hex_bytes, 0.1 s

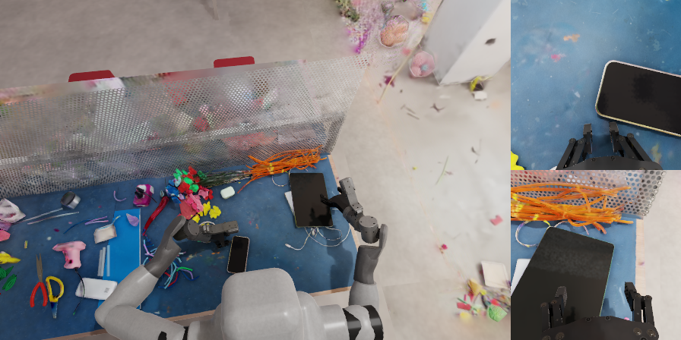R 284 1138 452, -29 58 76, 93 -1 37, 72. L -141 1232 291, 49 87 9, 19 0 -98, 23. Camera 1249, -2 90 44, 100 2 0

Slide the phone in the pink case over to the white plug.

7F58008007FF7F87FB00083F7FD822800800800B13
